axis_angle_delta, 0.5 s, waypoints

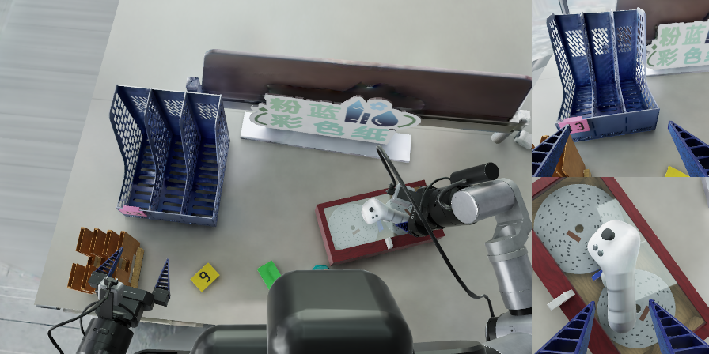R 363 -291 109, 16 39 -91, 93 -37 1, 56. L 247 316 231, 93 -25 -25, -26 -96 -1, 103. Camera 71 49 1255, 33 0 -94, -2 -100 0

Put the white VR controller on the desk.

right position: 0.5 1.2 -2.7; rotation: 0.51 0.85 -0.14 0.1; gripper: 5.6
